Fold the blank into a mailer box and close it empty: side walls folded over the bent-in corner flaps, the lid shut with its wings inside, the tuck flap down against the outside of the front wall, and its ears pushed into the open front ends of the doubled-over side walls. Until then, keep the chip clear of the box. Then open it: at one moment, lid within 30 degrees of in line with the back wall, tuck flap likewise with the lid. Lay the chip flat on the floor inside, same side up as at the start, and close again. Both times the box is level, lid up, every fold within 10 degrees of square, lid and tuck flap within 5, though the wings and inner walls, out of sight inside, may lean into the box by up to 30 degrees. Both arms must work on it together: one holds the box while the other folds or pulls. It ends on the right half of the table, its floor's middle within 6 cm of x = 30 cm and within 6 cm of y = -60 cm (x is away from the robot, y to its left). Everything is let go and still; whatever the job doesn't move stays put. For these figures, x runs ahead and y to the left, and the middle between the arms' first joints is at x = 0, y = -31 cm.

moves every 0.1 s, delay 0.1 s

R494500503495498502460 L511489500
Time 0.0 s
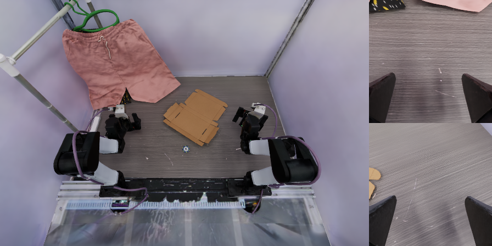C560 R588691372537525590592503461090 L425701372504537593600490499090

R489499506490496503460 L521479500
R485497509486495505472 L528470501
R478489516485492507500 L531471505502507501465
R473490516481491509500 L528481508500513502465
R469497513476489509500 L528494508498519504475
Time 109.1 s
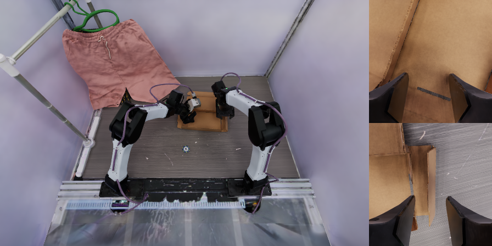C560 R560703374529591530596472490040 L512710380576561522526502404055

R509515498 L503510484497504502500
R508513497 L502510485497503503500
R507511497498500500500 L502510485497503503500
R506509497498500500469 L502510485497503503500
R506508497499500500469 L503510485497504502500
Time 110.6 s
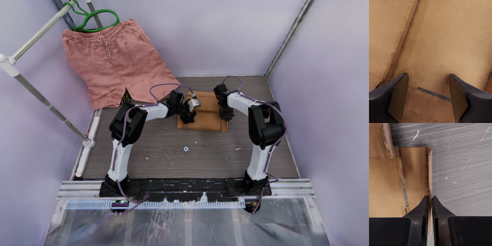C560 R562707373529591529596472491001 L512710380576561522526502404055

L502510485497503503500
L503510485497504502500
L503510484497504502500
L503510484497504502500
L502510485497503503500
L502511485497503503500
L502510485497503503500
L503510485497504502500
L503510484497504502500
L503510484497504502500
L502510485497503503500
L502510485497503503500
L502510485497503503500
R500497499500501499499 L503510484497504503500
R500494497499501498499 L503510484497504502500
R498491497499501497499 L503510484497504502500
R497488498499502496499 L503510484497504502500
R494485499499502495499 L502510485497503503500
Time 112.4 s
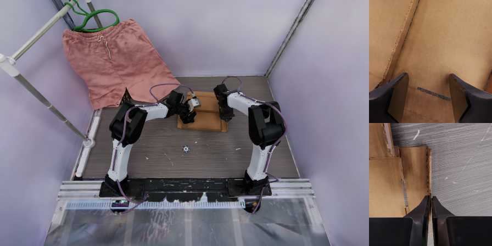C560 R562706373530591529595472491001 L512710380576561522526502404055

R492484500499502495499 L502510485497503503500
R492487499499502495499 L502510485497503503500
R492490499499502494499 L503510484497504502500
R492494499499502493499 L503510484497504502500
R492495500499501493499 L502510485497504502500
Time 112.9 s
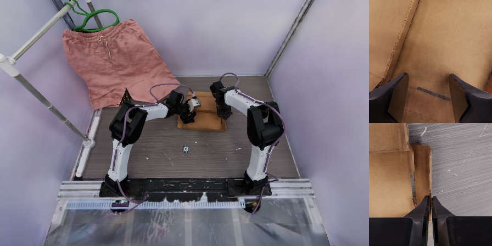C560 R558701374532590529595469491001 L512710380576561522526502404055

R496497500499501494499 L502510485497503503500
R496498501499501494499 L502510485497503503500
R495498501499501494499 L502510485497503503500
R494498503499501494499 L502510485497503503500
R494499503499501495499 L502510485497504502500
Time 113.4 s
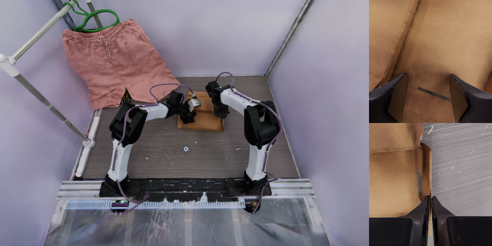C560 R555700374535589529594466491001 L513710380576561522526502404055

R494499503499500495499 L502510485497504502500
R495499502500500495499 L502510485497504502500
R496499503500500496499 L502510485497503503500
R498499503500500497499 L502510485497503503500
R498499503 L502510485497503503500
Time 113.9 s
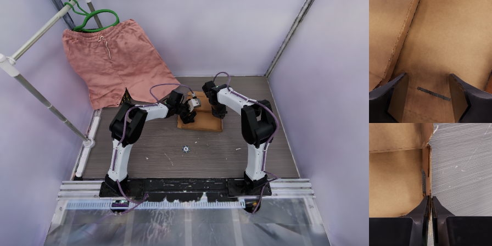C560 R554700374537589528593464491001 L513710380576561522526502404055

R498499503 L502510485497503503500
R498499503 L502510485497504502500
R499499503 L502510485497504502500
R499499503 L502510485497504502500
R499499503 L502510485497503503500
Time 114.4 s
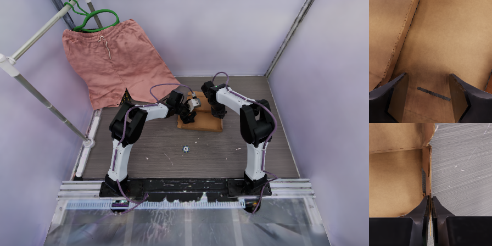C560 R553700374539588527592462491001 L513710380576561522526502404055

R499499502 L502511485497503503500
R499499502 L501510485497503503500
R499500502 L502510485497503503500
R499500502 L502510485497504503500
R499500502 L502510485497504502500
R499500502 L502510485497504502500
R500500502 L502510485497503503500
R500500502 L502511485497503503500
R500500502 L501511485497503503500
R500500502 L502510485497503503500
R499500502 L502510485497504502500
L502510485497504502500
L502510485497504502500
L502511485497503503500
L502511485497503503500
L501510485497503503500
L502510485497503503500
L502510485497504503500
L502510485497504502500
L502510485497504502500
L502510485497503503500
L502511485497503503500
L501511485497503503500
L502510485497504503500
L502510485497504503500
L502510485497504503500
L502510485497503503500
L502510484497503503500
L502510485497504502500
L502510485497504503500
L502510485497504503500
L502511485497503503500
R501500501501500500540 L502510485497503503500
R501500501501500500540 L502510485497503503500
R501500498499500500540 L502510485497504502500
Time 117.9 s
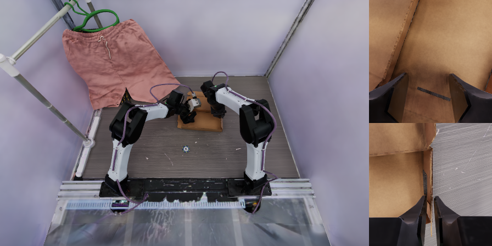C560 R552700377538587531593464489038 L513710380576561522526502404055

R503500490496500499519 L502510485497504502500
R504501488494500498515 L502510484497504502500
R504501488494500498507 L502510485497503503500
R504501489495500499500 L501511485497503503500
R503500492496500499500 L501510485497503503500
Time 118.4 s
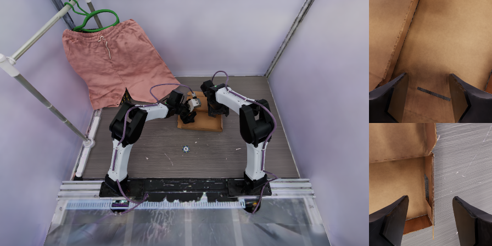C560 R553700376539587530592463490057 L513710380576561522526502404055

R501501495 L502510485497503503500
R499501497498499501500 L502510485497503502500
R496501500500499502500 L502510485497504502500
R494505508501499508500 L502510485497504502500
R492508514502498513500 L502510485497503503500
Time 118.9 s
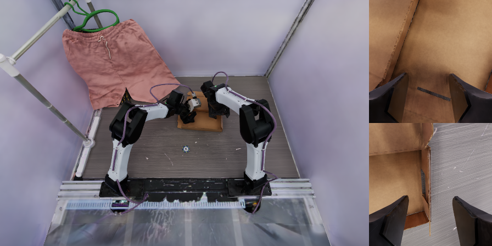C560 R553700375539588528592462491057 L513710380576561522526502404055

R492511518502499517500 L502510485497503503500
R493513522503499518500 L501510485497503503500
R497514521502499517500 L502510484497504502500
R497516519502499517500 L502510484497504502500
R498515520501498512500 L502510485497503503500
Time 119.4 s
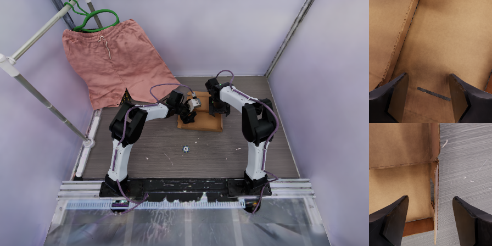C560 R552702380525592529597478488057 L513710380576561522526502404055

R499514520500498508500 L502511485497503503500
R499512519499498504500 L502510485497503503500
R498507520501498503500 L502510484497504502500
R500502518501498503500 L502510484497504502500
R501501514501498503500 L502510485497504502500
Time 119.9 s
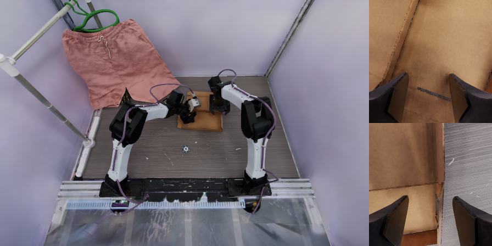C560 R552705385521593529598482489057 L513710380576561522526502404055

R502502513501499503500 L502511485497503503500
R502504511 L501510485497503503500
R501505511 L501511485497503503500
R501505510 L502510485497503503500
R501504508 L502510485497504503500
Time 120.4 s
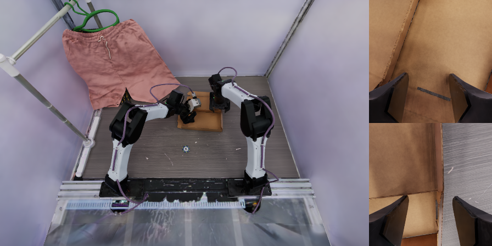C560 R552705387521593530598482488057 L513710380576561522526502404055

R501504508 L502510485497504502500
R501504508 L502510485497504502500
R501504508 L502510485497503503500
R501504508 L502510485497503503500
R501504507 L501511485497503503500
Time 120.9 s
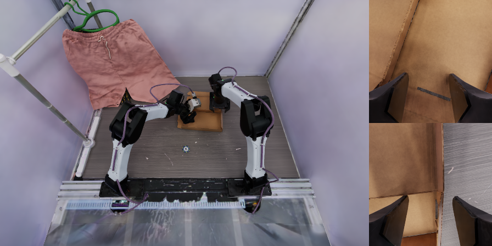C560 R552705388520594529598483489057 L513710380576561522526502404055

R501504507 L502510485497503502500
R501503506 L502510485497504502500
R500502506 L502510485497504502500
R500500505 L502510485497504503500
R499500504 L502510485497503503500
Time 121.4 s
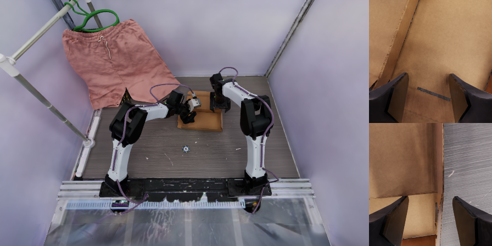C560 R553706389518594529598484490057 L513710380576561522526502404055

R499499502 L501510485497503503500
L501511485497503503500
L502510485497504503500
L502510485497504502500
R500495498 L502510484497504502500
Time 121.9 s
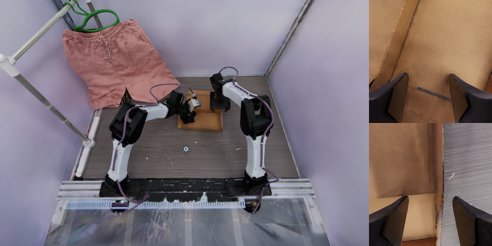C560 R553706389518594530598485489057 L513710380576561522526502404055

R501490496499500499500 L502510485497503503500
R501485497500500499500 L501510485497503503500
R501480499501499498500 L501510485497503503500
R504479510505499496466 L502510485497504503500
R506480518508498495467 L502510484497504502500
R507483521509498494476 L502510484497504502500
R506488519508498494500 L502510485497503503500
R506492515506498494500 L501511485497503503500
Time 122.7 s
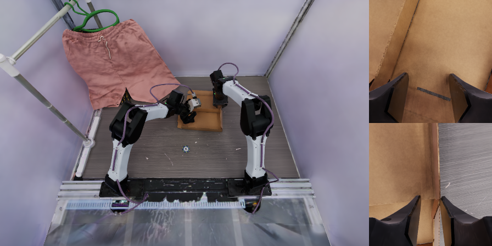C560 R553702396520590539598483489024 L513710380576561522526502404055

R506495513504498494500 L501510485497503503500
R506497510503498495500 L502510485497503503500
R505498506501498496500 L502510485497504502500
R504501501 L502510484497504502500
R503503497498500498500 L502510484497503502500
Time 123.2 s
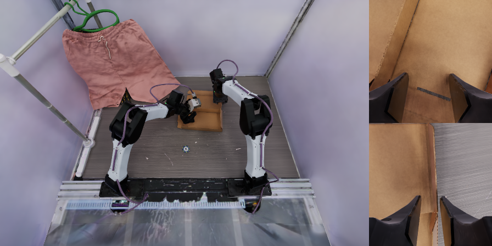C560 R554701401523586545597480489024 L513710380576561522526502404055

R503504495497500499500 L501511485497503503500
R503507494496500499500 L501511485497503503500
R504508494496500499500 L502510485497503503500
R504507494496500499500 L502510485496504503500
R504505493496500499500 L502510484496504503500
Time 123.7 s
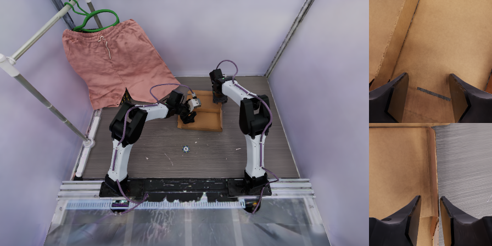C560 R554703402523586545597480489024 L513710380576561522526502404055

R503503492496500499484 L502510484497504503500
R503502492496500499484 L502510485497503503500
R503502492496500499489 L501510485497503503500
R503502492496500499500 L502510485496503503500
R503502492496500499500 L502510484496504503500
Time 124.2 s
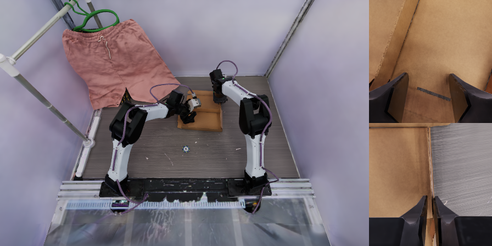C560 R554703402523586545597480489006 L513710380576561522526502404055

R503502492496500499500 L502510484496504503500
R502502493497500499494 L502510485497504503500
R501501495498500499494 L502510485497503503500
R500501497 L501510485497503503500
R501501497 L502510485496503503500
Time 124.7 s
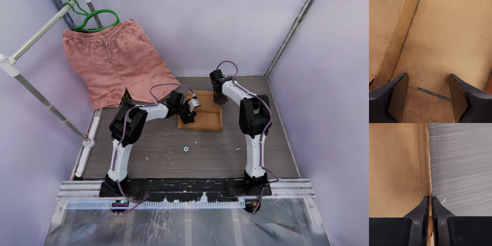C560 R555703401523587543597479490002 L513710380576561522526502404055

R501501497 L502510484496504503500
R500501497 L502510484496504503500
R501501497 L502510485496503503500
R501501498 L502511485497503503500
R500501497 L502511485497503503500
R500501498 L502510485496503503500
R500501498 L502510485496503503500
R501501498 L502510485496504503500
R501500498 L502510484496504503500
L502510485496503503500
L501510485497503503500
R500500498 L501510485497503503500
R500500497 L502511484496503503500
R500500495 L502510484496504503500
R500500494 L502510485497504503500
R501500494 L502510485496503503500
R502500493 L501511485497503503500
R502500493 L502510485496503503500
R502500493 L502510484496504503500
R502500493 L502510485496503503500
R501500493 L502510485496503503500
R501500495 L502510485496503503500
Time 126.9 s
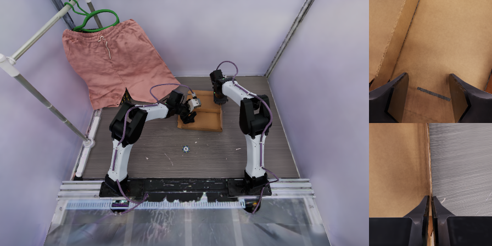C560 R555703400524587543597478489002 L513710380576561522526502403055

R500500497 L501510485497503503500
L501510485497503503500
L501510485497503503500
L501510485496503503500
L501510485496503503500
R499496503506500500499 L501510485497503503500
R499492507512501498499 L501510485497503503500
R498491506515501498499 L501510486497503503500
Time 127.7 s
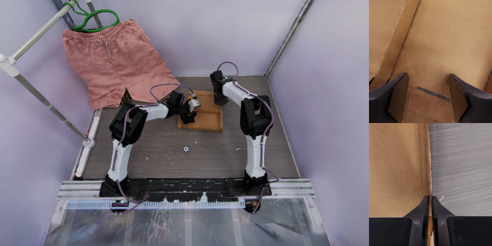C560 R556703398525586545597478488001 L513710379576561522526502403055

R497490507516500498499 L501510486497503503500
R495491507515499499499 L500510487497503503500
R495493505513499500499 L500510487497503503500
R494493505511498500499 L499510487497503503500
R494496504507498500499 L499510487497503503500
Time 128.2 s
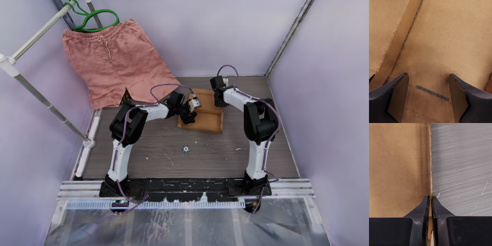C560 R557702396529578555596477483001 L513710379576561521525502403055

R494498503503498500499 L499510487497502503500
R494498503502497501499 L499510487497502503500
R494498503501497501499 L499510487497502503500
R494498503501497501499 L499510487497502503500
R494498504 L499510487497502503500
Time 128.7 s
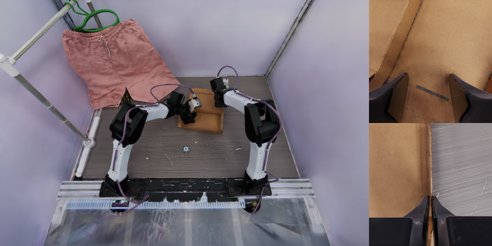C560 R557702396529577557596477483001 L513710379577561521525502403055

R494498504 L499510487497502503500
R494498504 L499510487497502503500
R494498504 L499510487497502503500
R494498503 L499510487497502503500
R494498503 L499510487497502503500
R494498504 L499510488497502503500
R495499504 L499510487497502503500
R495498504 L499510487497502503500
R495498504 L499510487497502503500
R496498504 L499510487497502503500
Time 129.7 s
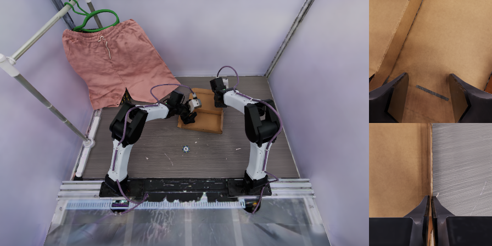C560 R557702396529577557596476484001 L513710379577561521525502403055

R496498504 L499510487497502503500
R496498504 L499510487497502503500
R496498504 L499510487497502503500
R496498504 L499510487497502503500
R496498503 L499510487497502503500
R497498504 L499510487497502503500
R497498504 L499510487497502503500
R497498503 L499510487497502503500
R497498503 L499510487497502503500
R498501499497500501499 L499511487495503503500
R499502497494500500499 L499511486494503502500
R500504494491500500499 L499512486493503502500
R500505493493500500499 L499512486494502502500
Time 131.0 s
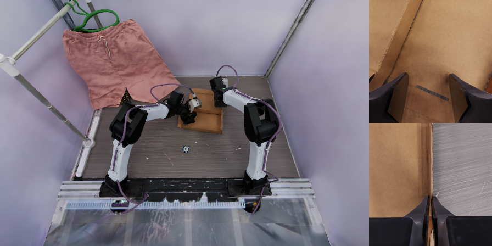C560 R557701396530579554595474485001 L513710379577561521525502403055

R500505493492500501499 L499512487493502502500
R500506494490500503499 L499513487492502502500
R500506496489500503499 L499513488492502502500
R500508497489501504499 L499513488493502502500
R501507497492501504499 L499513488493502502500
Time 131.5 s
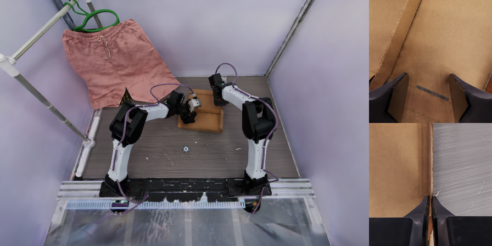C560 R556701397529582548596473489001 L513710379577561521525501403055

R502506498495502503499 L500513488493502502500
R502505498497502503499 L500513488493502502500
R502504497498502503499 L500513488494502502500
R502505497498502503499 L500513488494502502500
R502505497499502503499 L499513488494502502500
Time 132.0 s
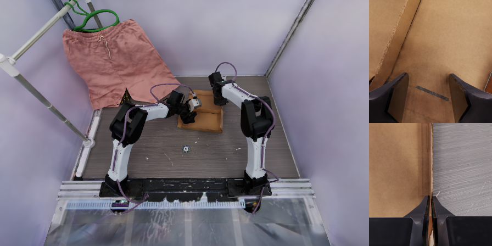C560 R556701397529584546596473489001 L513710379576561521525501403055

R502505497499502503499 L499513488494502502500
R502505497498502503499 L499513488494502502500
R502504497499502502499 L500513488494502502500
R502504497 L500513488494502502500
R502503497 L500513488494502502500
R501503497 L500513488494502502500
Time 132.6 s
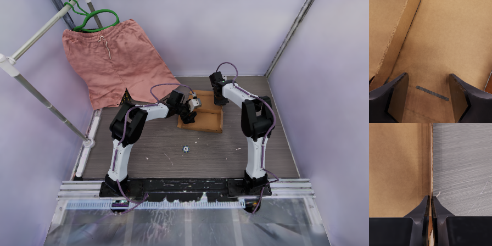C560 R556702397527585546596475489001 L513710379576561521525501403055

R501503497 L500513488494502502500
R502504498 L499513487492502502500
R503504498 L499514487490503501500
R504505498 L499514488489502501500
R505505498 L499514489489502501500
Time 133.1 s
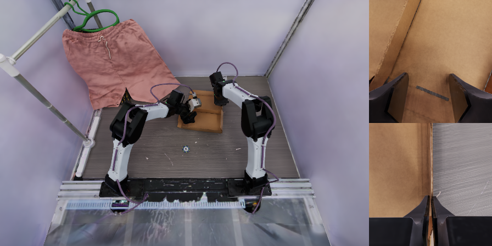C560 R556702397527585545596476488001 L513710379577561519525499403055

R505504498 L500513489490502501500
R504503499 L499513490491502501500
R504502499 L500513490492502501500
R504501500 L500513490493502500500
R504501500 L499513490493502500500
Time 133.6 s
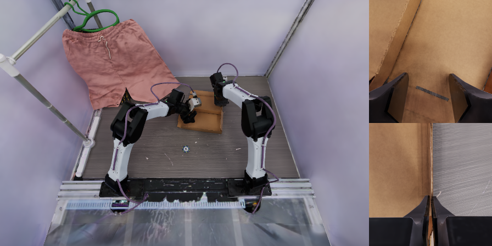C560 R556703397527585545596476488001 L513710379576562518525497403055

R504501500 L499513490493502500500
R504501500 L500513489493502500500
R504501500 L500513489493501500500
R504501500 L500513489493501500500
R504501500 L500513490493502500500
R503501500 L499513490493502500500
R504501500 L499513490493502500500
R503500501 L500513490494502501500
R503500503501500499499 L500513490496501501500
R503497504505500499499 L500513490495501501500
R503495505509500498499 L499513489495501501500
R502495501511500498499 L499514489494501501500
R502495498510500497499 L499514489495501501500
R502496498507500496499 L499514489495501501500
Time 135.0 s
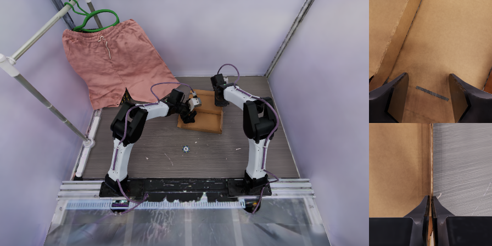C560 R556702397525582552597479486001 L513710379576562518525497403055

R502498496503500496499 L499514489495501501500
R502500493499500495499 L499514488494501501500
R501501493499500496499 L499514488494501501500
R502501493498500496499 L499514488494502501500
R502501493498500496499 L499514489495502501500
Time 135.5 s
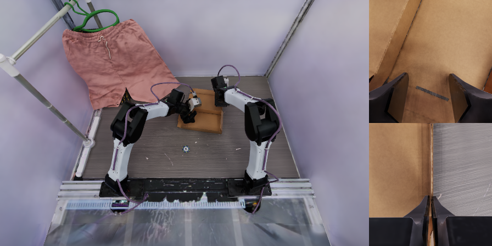C560 R556702397525580555597479485001 L513710379576562518525497403055

R502501493498500496499 L499514489495501501500
R502501493498500496499 L499514489495501501500
R502501493498500496499 L499514488494501501500
R502501493498500496499 L499514488494501501500
R502501493498500497499 L499514488494501501500
R502501494497500498499 L499514489495502501500
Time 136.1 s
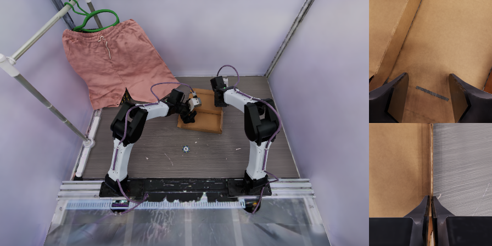C560 R556702397527579555596477485001 L513710379576562518525497403055

R502501494497500499499 L499514489495502501500
R502501494497500499499 L499514489494501501500
R502501495 L499514488494501501500
R502501496 L499514488494501501500
R502501496 L499514489495501501500
R502501497 L499514489495502501500
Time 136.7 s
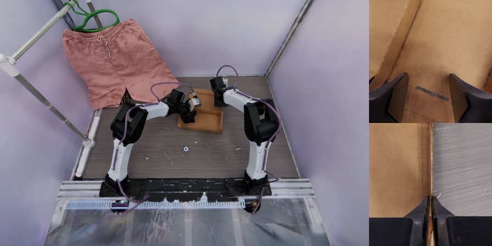C560 R556702396527579555596477485001 L513710379576562518525497403055

R502501497 L499514488494502501500
R502501497 L499514489494501501500
R501501497 L499514489494501501500
R501501498 L499514489495501501500
R501501498 L499514489495501501500
R501500498 L499514489495501501500
R502503496494499500499 L499514488494501501500
R502506493489499500499 L499514488494501501500
R502506493489499500499 L499514488494501501500
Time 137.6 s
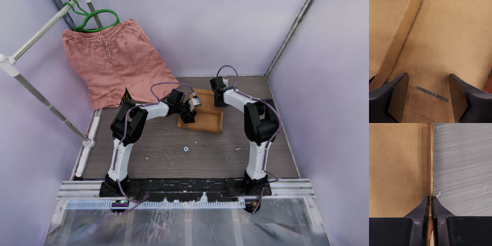C560 R557702394528581552596476485001 L513710379577562518524498403055

R501505500489499501499 L498514489494501502500
R501505504489498502499 L498514489495501502500
R501505508489498503499 L498514490495501502500
R500504510490498503499 L499514490495501502500
R500502512495498502499 L498514490495501502500
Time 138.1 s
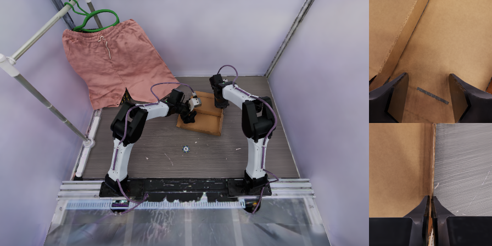C560 R557703393529587539596474487001 L513710379577562517524497403055

R499501514499497503499 L498514490495501502500
R498501514502497503499 L499514490495501502500
R498501514502497503499 L499514490495501502500
R499501515502497503499 L498514490495501502500
R499501515502497503499 L499513490495501502500
R498501514502497503499 L498514490495501502500
R498501515502497503499 L498514490495501502500
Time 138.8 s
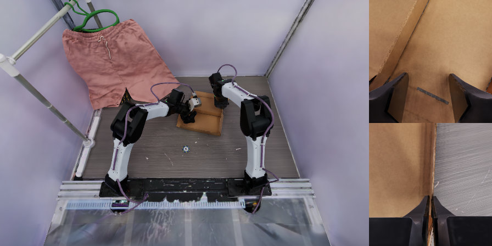C560 R557703393529588537596474488001 L513710379577562517524497403055

R498501514503497503499 L499513490495501502500
R499501512503497502499 L498514490495501502500
R499500510503499501499 L498514490495501502500
R499500509503499501499 L498513490495501502500
R499500508503500500499 L498513490495501502500
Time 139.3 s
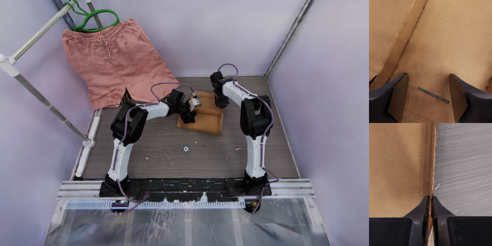C560 R557704394526589536596475491002 L514710379577561517524498403055

R499500507503500500499 L498514490494501502500
R499500506503501500499 L498513490494501502500
R499500505503501500499 L498513490494501502500
R499500504503501500499 L498514489494501502500
R499500504 L498513490494501502500
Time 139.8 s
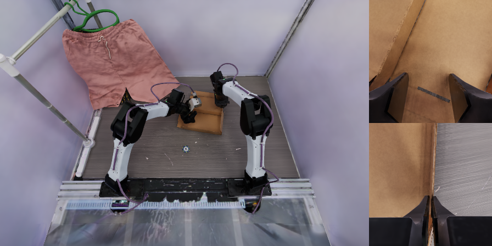C560 R557704395526589538597476492001 L514710379577561517524498403055

R500500503 L498513490494500502500
R500500501 L498513489494501502500
R500501499 L498514489494501502500
R500501497 L498514489494501502500
R500501496 L498513489494500502500
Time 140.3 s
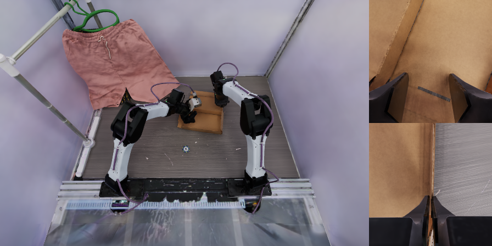C560 R557704396526588539597476491001 L514710379577561517524498403055

R500501494 L498514489494500502500
R500501492 L498513490494501502500
R500501491 L498514489494501502500
R500501490 L498513490494501502500
R499500488497501501499 L498513489494500502500
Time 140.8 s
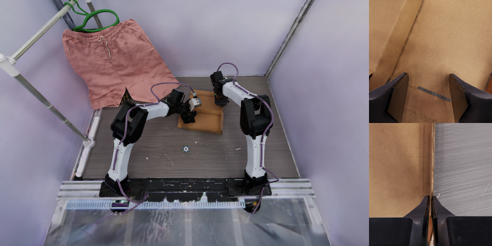C560 R557704398526587541596475490001 L514710379577561517524498403055

R499500487497501501499 L498513489494500502500
R499500487497501501499 L498513489494501502500
R499500487497501501499 L498513490494501502500
R499500487496501501499 L497514490494501502500
R499499486496501501499 L498513489494500502500
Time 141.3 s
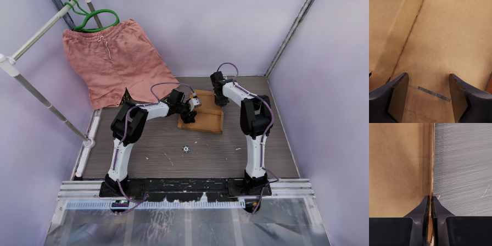C560 R557704398527587542596475490001 L514710379577561517524498403055

R499499486495501501499 L498513489494500502500
R499499486495501501499 L498514489494501502500
R499499487495501501499 L498514490494501502500
R499499487496501501499 L497514489494501502500
R499499488496500501539 L498513489494500502500
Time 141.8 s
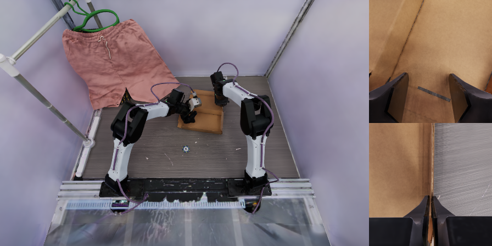C560 R557704398527587542596476489001 L514710379577561517524498403055

R498499489496500500539 L498513489494500502500
R499498494498499499531 L498513489494500502500
R498498501 L498514489494501502500
R499498504 L498513489494501502500
R499498505 L498513490494501502500
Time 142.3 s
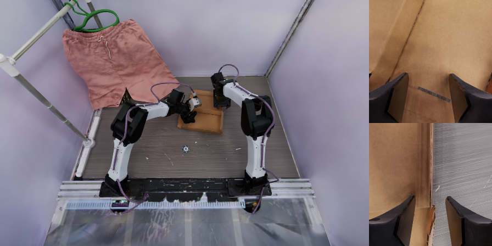C560 R557704394526589538597477489039 L514710379577561517524498403055

R499498504 L498513489494500502500
R500498503 L498513489494500502500
R500498503 L498513489494500502500
R500499503 L498513490494501502500
R500499503 L497514489494501502500
R501499503 L498513489494501502500
R501499503 L498513489494500502500
R500499503 L498513489494500502500
